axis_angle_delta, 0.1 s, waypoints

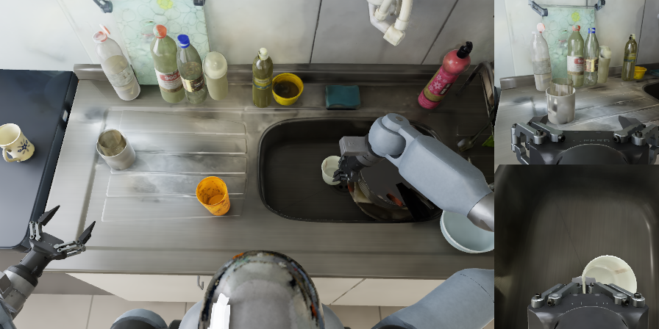R 493 -216 111, 2 28 -96, 99 11 5, 4. L 302 457 295, 90 -35 -26, -36 -93 -1, 103. Camera -1 3 1209, 44 4 -90, 4 -100 -3

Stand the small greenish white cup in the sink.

right position: 0.2 0.0 -2.8; rotation: -0.33 -0.88 -0.34 2.9; gripper: 0.0
